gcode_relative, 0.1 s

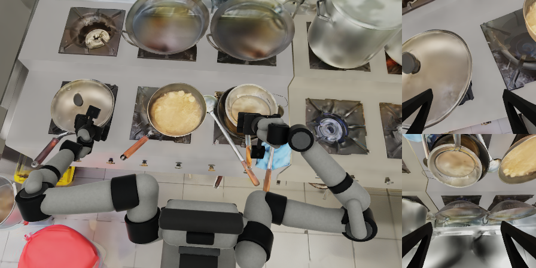R 353 -168 409, 56 2 -83, -1 100 2, 89. L 402 458 196, 73 -4 -68, -27 -93 -23, 90. Camera -31 0 1286, 34 2 -94, 5 -100 0

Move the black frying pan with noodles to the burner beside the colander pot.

T2 G91 G1 X5.2 Y16.0 Z-0.3 A-1.9 B-2.2 C4.2 S89.3
